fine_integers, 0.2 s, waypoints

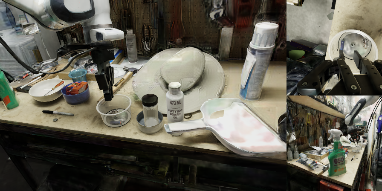R 452 -348 97, -30 -11 -95, 92 21 -32, 26. Camera -25 -627 449, 79 27 -56, 27 -96 -8
45221,-34784,9675,-18308,-23079,4162,2633

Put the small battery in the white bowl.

45600,-36242,9286,-18275,-22940,4489,2645
